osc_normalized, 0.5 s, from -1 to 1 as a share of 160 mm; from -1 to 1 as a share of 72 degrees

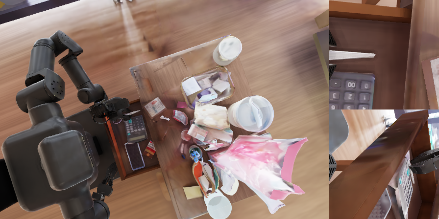R -5 -150 -93, 55 71 -44, 79 -61 0, 0. L 190 101 -72, 30 -15 -94, -6 -99 14, 24. Camera 380 -4 1177, 1 4 -100, 93 -38 0

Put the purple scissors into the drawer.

[0.000, 0.000, 0.000, 0.000, 0.000, 0.000, 1.00, -0.034, -0.018, 0.230, 0.001, 0.002, 0.001, 0.54]
